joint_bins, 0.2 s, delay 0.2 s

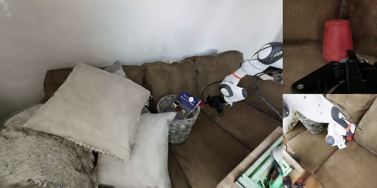R joints -39 75 10 -80 122 162 -73, 598 -336 90, 68 -1 -73, 73 8 68, 0. Camera 69 722 832, 69 -45 -56, -51 -86 6

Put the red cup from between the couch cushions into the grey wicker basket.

128 136 127 136 133 122 120 157
